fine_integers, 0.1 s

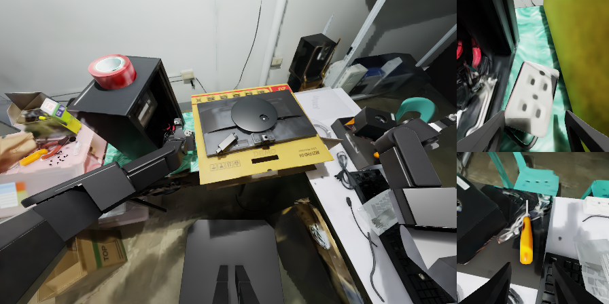R 497 -599 193, 23 -69 -69, -94 -33 1, 41. L 609 229 47, 72 4 -69, 6 -100 0, 62. Base. Camera 218 27 626, 49 0 -87, 1 -100 1
49732,-59872,19292,20600,-14555,8719,4123,60866,22861,4693,-28664,-798,-12253,6168,0,0,0

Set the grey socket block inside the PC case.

49741,-59886,19287,20603,-14567,8713,4234,60889,22972,4700,-28633,-731,-12236,6230,0,0,-4
